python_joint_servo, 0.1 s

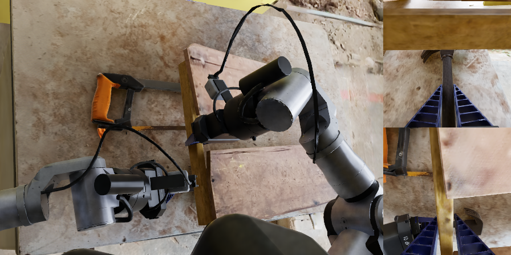R joints -91 -57 69 -92 -102 87 -55, 379 -126 101, -4 14 -99, 37 -92 -14, 27. L joints -21 24 -47 -124 30 54 96, 280 -133 21, 30 -80 -51, -94 -35 0, 21. Camera 71 243 860, 38 -40 -84, 18 -86 49
right.servo_j([-1.583, -0.988, 1.199, -1.614, -1.772, 1.514, -0.952])
right.gripper.move(0.027)
left.servo_j([-0.360, 0.426, -0.812, -2.171, 0.518, 0.946, 1.668])
left.gripper.move(0.021)

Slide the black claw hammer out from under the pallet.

right.gripper.move(0.000)
left.servo_j([-0.313, 0.529, -0.773, -2.256, 0.586, 0.902, 1.686])
left.gripper.move(0.000)
